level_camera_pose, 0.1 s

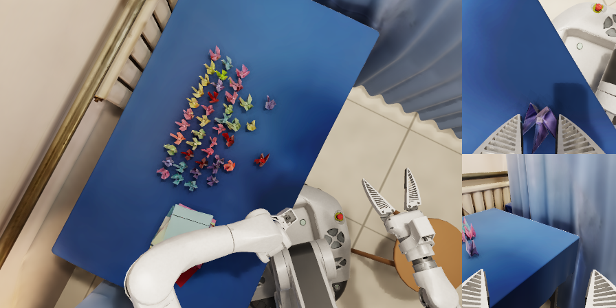R 447 1058 -15, -22 38 90, 97 0 24, 119. L 94 1211 -166, 0 100 0, 53 0 -85, 41. Camera 1269, -1 100 5, 100 1 0
R612765246478538590597500524119 L523803208500600500553500415041

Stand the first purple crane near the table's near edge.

L523803209500600500554500416040
